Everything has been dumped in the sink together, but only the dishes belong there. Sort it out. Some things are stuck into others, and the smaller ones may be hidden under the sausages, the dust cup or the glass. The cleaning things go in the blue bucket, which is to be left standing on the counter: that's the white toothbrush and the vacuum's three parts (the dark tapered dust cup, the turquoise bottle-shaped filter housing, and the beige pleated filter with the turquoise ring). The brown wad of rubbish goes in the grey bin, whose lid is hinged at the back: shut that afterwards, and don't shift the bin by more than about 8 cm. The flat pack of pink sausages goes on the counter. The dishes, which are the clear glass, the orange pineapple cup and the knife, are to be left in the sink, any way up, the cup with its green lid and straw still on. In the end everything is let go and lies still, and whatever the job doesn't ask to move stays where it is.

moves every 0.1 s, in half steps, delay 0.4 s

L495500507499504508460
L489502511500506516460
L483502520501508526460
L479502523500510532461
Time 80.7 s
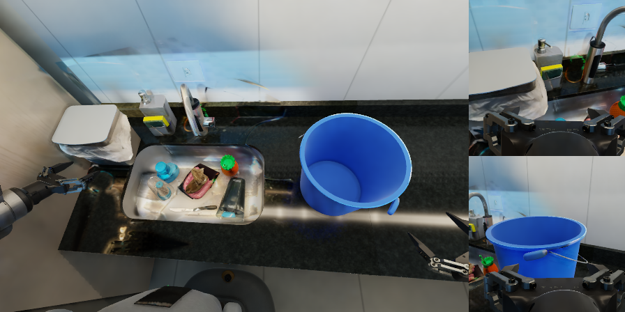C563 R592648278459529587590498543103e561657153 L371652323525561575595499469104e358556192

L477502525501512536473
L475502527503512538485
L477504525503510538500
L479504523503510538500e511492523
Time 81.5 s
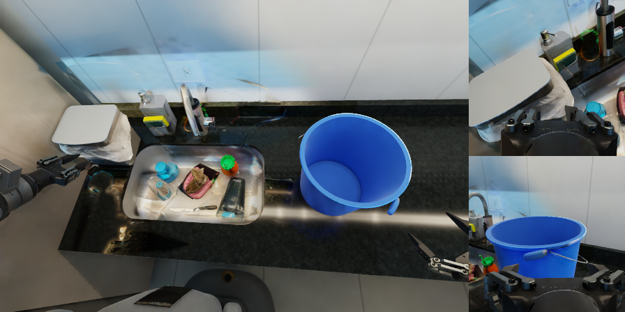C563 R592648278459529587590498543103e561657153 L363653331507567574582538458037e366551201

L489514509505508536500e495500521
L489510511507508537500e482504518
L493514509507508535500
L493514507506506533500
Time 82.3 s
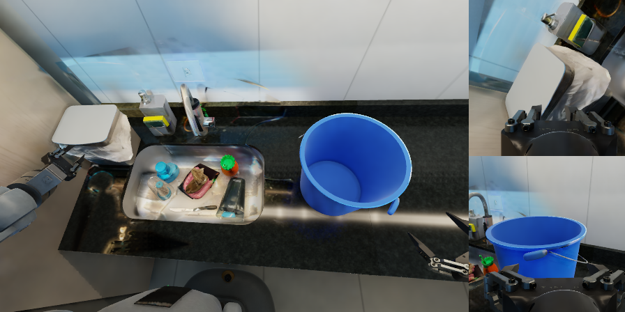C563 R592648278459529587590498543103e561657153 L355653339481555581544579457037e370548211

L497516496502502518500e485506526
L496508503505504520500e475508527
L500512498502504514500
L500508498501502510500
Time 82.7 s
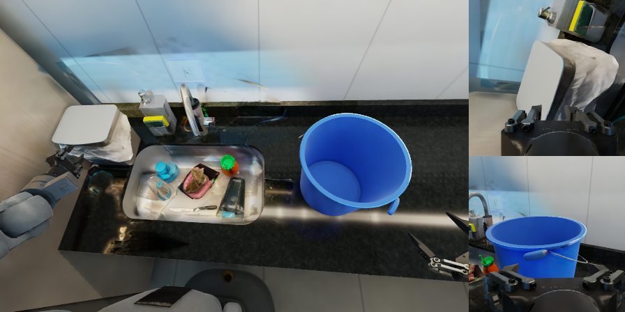C563 R592648278459529587590498543103e561657153 L353654340474548584528587459037e368549217

L500506498501500506500
L502504500e486504504
L502502500e486504500
hold
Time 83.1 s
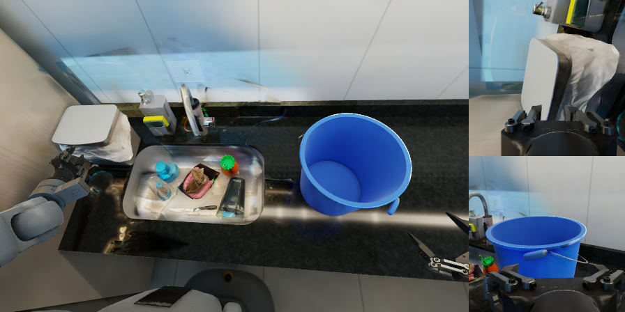C563 R592648278459529587590498543103e561657153 L352655340470542586516591461037e367549221

hold
hold
hold
hold
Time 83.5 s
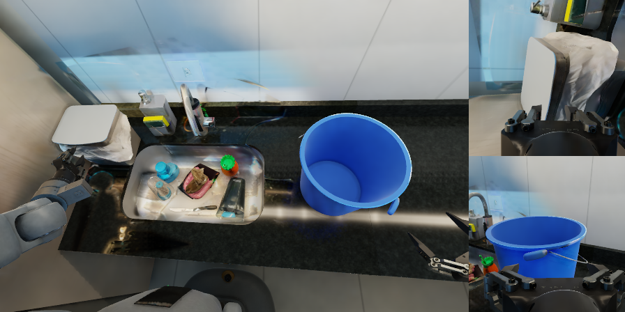C563 R592648278459529587590498543103e561657153 L352656340469541586515591461037e365550223

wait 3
L494508519504502501500
L489516540508502503500
L486520550508500503500
L493514551506500503500
L497506537
L497500521502498500500
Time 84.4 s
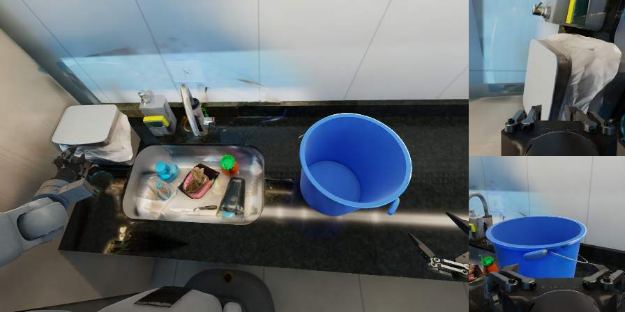C563 R592648278459529587590498543103e561657153 L352656342470539587514592464037e364551226

L498480512
L498462512498500498500
L499442522492500497500
L498434531490500497500
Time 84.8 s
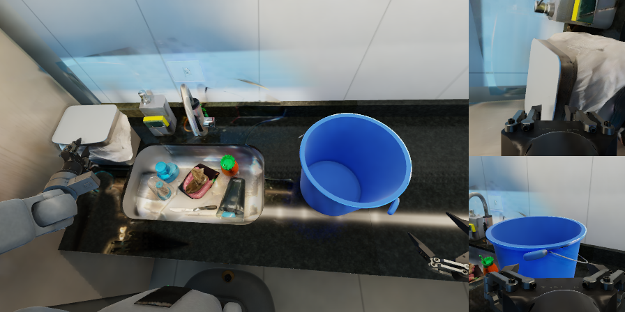C563 R592648278459529587590498543103e561657153 L351659350469535588512594467037e362553236

L499412551485502496500
L499400567477504493500e512492468
L499386587481508492500e498500498
L496394593485510492500
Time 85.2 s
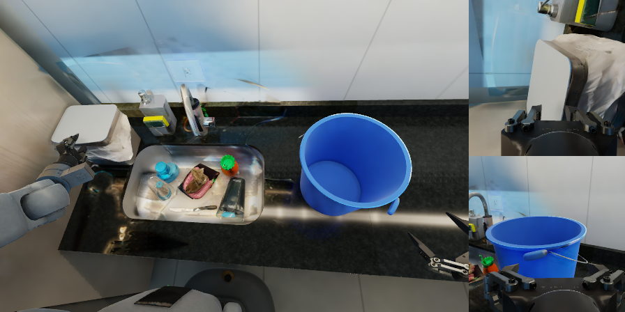C563 R592648278459529587590498543103e561657153 L351653352470542586515591461037e365551230

L495420587487510496500
L496436579488510498500
L500450575488510498500
L498452577490510499500e491522568
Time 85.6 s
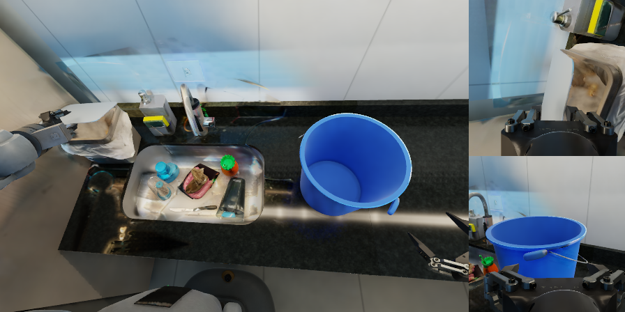C563 R592648278459529587590498543103e561657153 L352637364477559578517581444037e367550227

L498462577492510499500e490526574
L500468579492508497500
L500480579490508499500
L500484581492508499500
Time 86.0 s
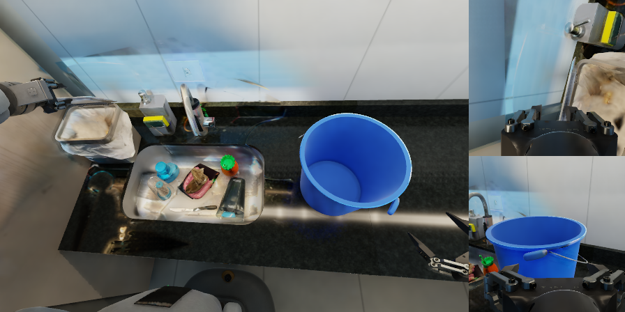C563 R592648278459529587590498543103e561657153 L353627379485568572514573433037e368552238

L497488573494506499500
L497488551
L498466518500500500500
L501448492498500500500
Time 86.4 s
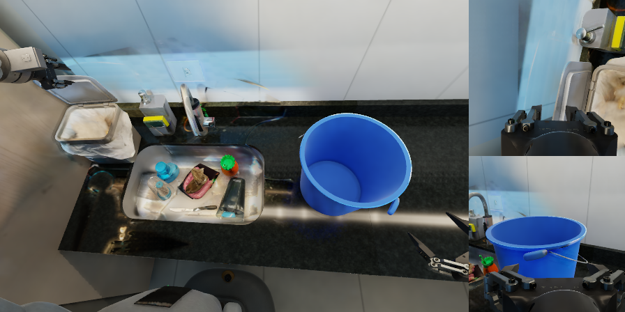C563 R592648278459529587590498543103e561657153 L354624393491574566511567426037e368558253

L500444484
L499450480
L498474486
L499494496
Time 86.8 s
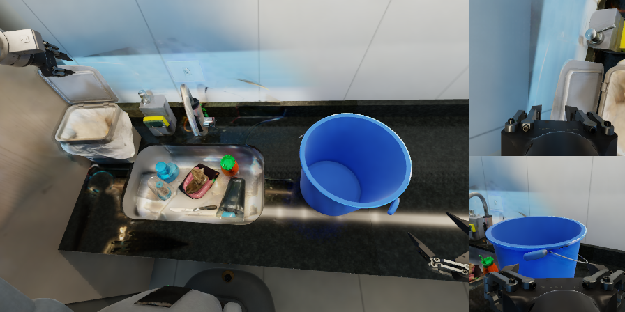C563 R592648278459529587590498543103e561657153 L353621399493577563510564424037e370563263

L500504500
hold
hold
L510514485498496498537
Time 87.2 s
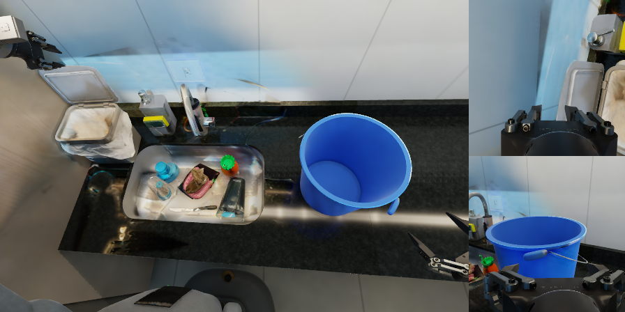C563 R592648278459529587590498543103e561657153 L354612396493576564510565424037e370561260

L522524469496494497537
L536532455495494493527
L540534448495494493509
L539538446495494493500
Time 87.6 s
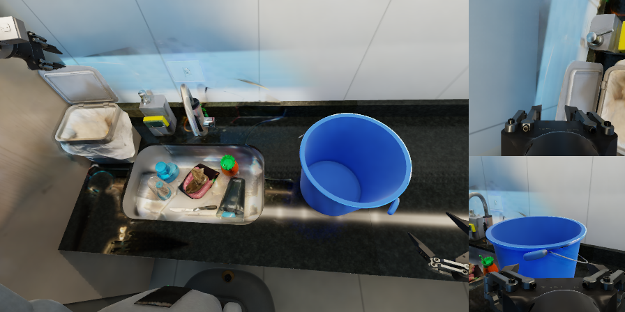C563 R592648278459529587590498543103e561657153 L354613396493577564510564424041e370560259

L541538446495494493500e489484459
L541540446495492493500e483488460
L544538448495494493500
L544540448495494491500
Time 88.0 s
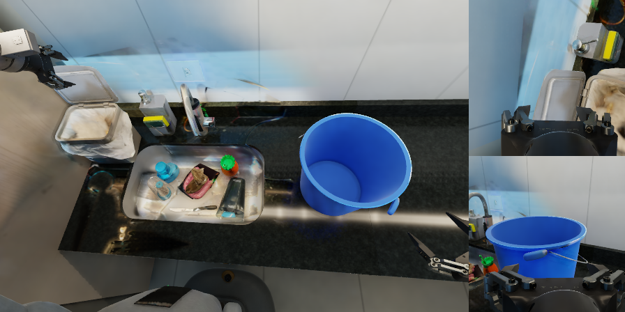C563 R592648278459529587590498543103e561657153 L360619387493579561517561423073e371557253

L542540448495494491500
L540542448495494493500
L540542450495494493500
L542544450493494493500
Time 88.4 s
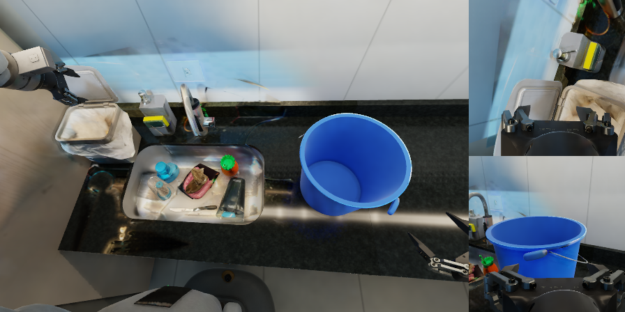C563 R592648278459529587590498543103e561657153 L368627377494581558525558422073e369554245

L542544452493494493500
L541546456495494495500
L541548456495494495500
L541548456493494495500
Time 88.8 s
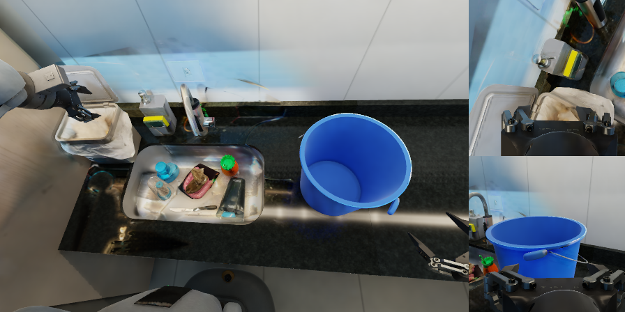C563 R592648278459529587590498543103e561657153 L375635367495584555532553422073e368552239

L539548459495492495500
L539550461495492495500e525492493
L539552459493494495500e532490496
L535552463495494495500
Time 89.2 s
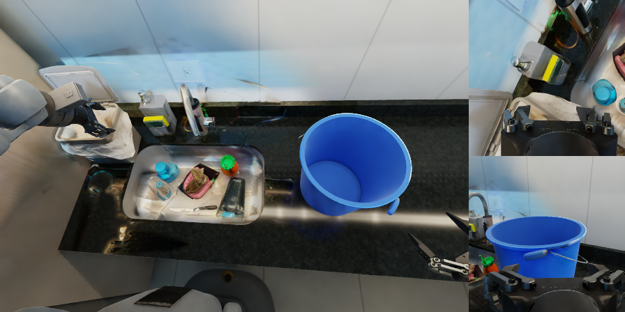C563 R592648278459529587590498543103e561657153 L383645358497586551539548421073e369551237

L536554465495494495500
L538558465493494495500
L538560467493494495500e524500517
L536560469494494497500e527500521
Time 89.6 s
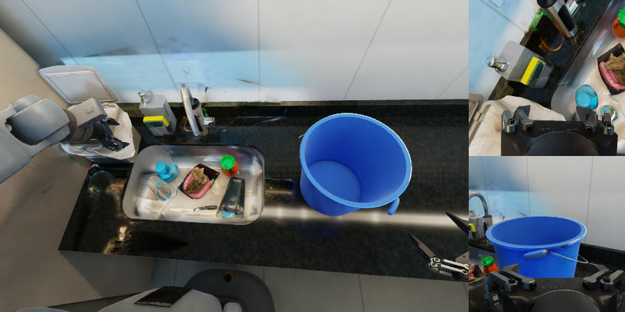C563 R592648278459529587590498543103e561657153 L391655351498588548545544422073e373550236

L534560469494494497500
L535562471493494495500
L537564473494494497500
L537564475494494497500
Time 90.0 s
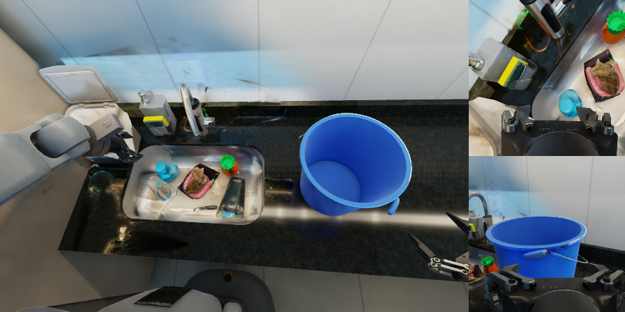C563 R592648278459529587590498543103e561657153 L399666344499589545551539424073e375550239

L537564477494494497500
L534564479494494497500
L534564479494496497500e493524551
L534564479494494497500e485530554
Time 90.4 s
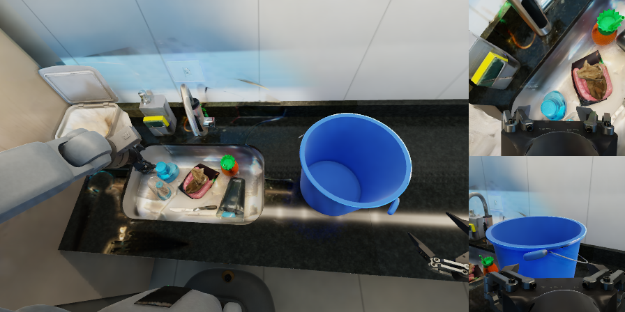C563 R592648278459529587590498543103e561657153 L406678339500591542556534425073e379551245

L536566479491494495500
L536564481493494495500
L534564485496494497500
L532560486494496497500e491540556
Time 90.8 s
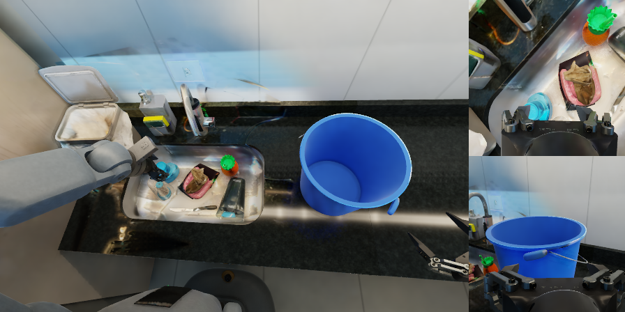C563 R592648278459529587590498543103e561657153 L413691336500592538561530427073e381555254

L528552486494496497500e477542553
L523538493496494497500
L519530493
L516524496500498498500e486526528
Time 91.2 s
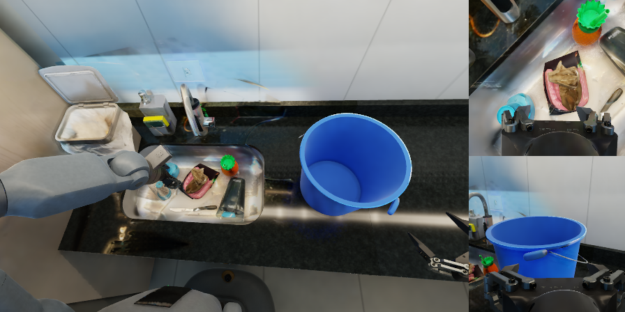C563 R592648278459529587590498543103e561657153 L420704332501594534565525428073e383561264

L514522496e475528525
L511520494498498498500
L510514497
L508510501
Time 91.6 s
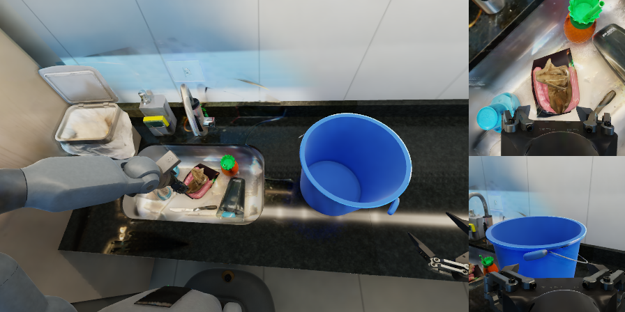C563 R592648278459529587590498543103e561657153 L424712330502595532567522429073e381567272

L506508501500498498500e482518514
L506508499e476522515
L508510499
L508510499498500500500
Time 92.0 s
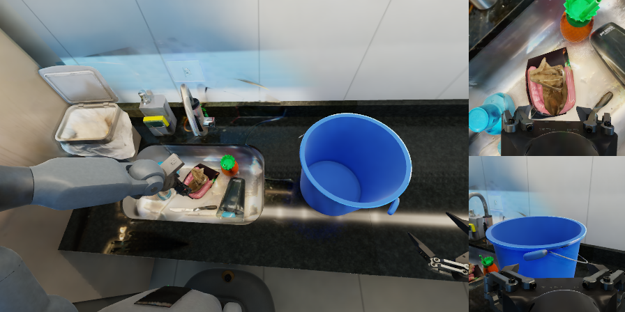C563 R592648278459529587590498543103e561657153 L426715329502595531568521430073e379571276

L504504501
L503500504
Le492506503
hold
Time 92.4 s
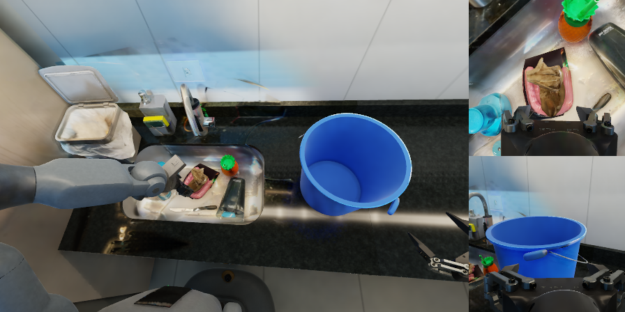C563 R592648278459529587590498543103e561657153 L427717328503595530569520430073e377573278

hold
hold
hold
hold
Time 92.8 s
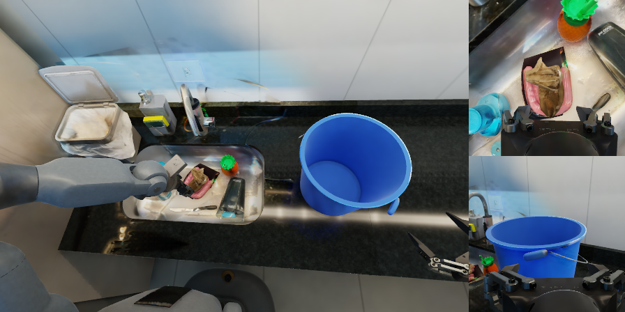C563 R592648278459529587590498543103e561657153 L427718328502596529569520430073e377574279

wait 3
L501522506
L502544512
L500562514
L498568518
L498570518e496564545
L500562518e489564540
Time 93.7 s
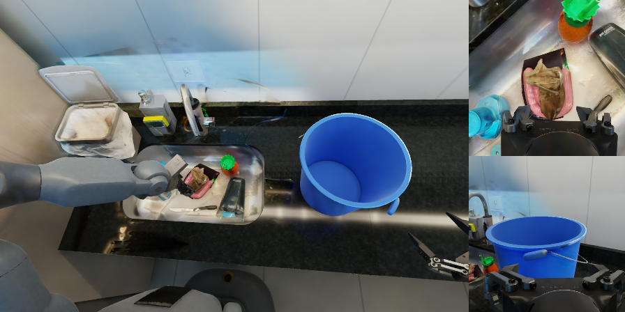C563 R592648278459529587590498543103e561657153 L428720330503595530569520430073e377577281

L504556516
L504542514
L501534510
L501518506502498500460e487524510
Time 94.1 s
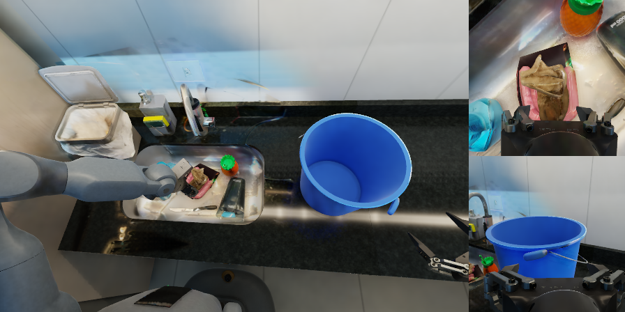C563 R592648278459529587590498543103e561657153 L428734333502595530568520430073e378587289

L500506502500498500460e484516504
L502500498500500498460
L504500497500500500460
L501500496498500500460
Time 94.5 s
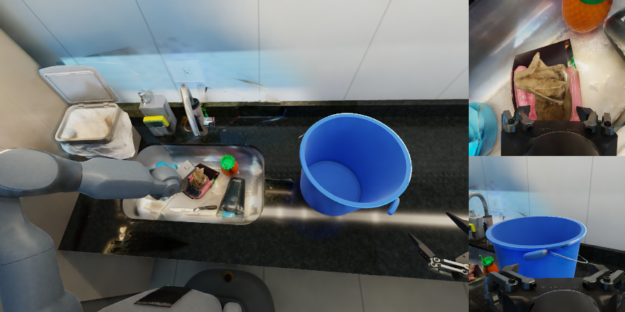C563 R592648278459529587590498543103e561657153 L428742336502595530569520430068e379594293

L501500496498500500460
L501458492
L500414486
L500388488
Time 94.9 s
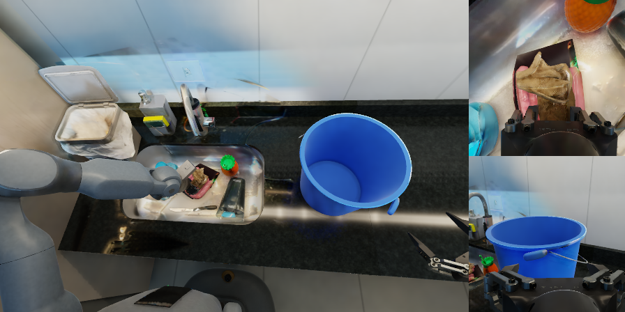C563 R592648278459529587590498543103e561657153 L428742336502595530569521431046e377595293

L496390482
L493390477
L493384475e493406416
L491386475e504406407
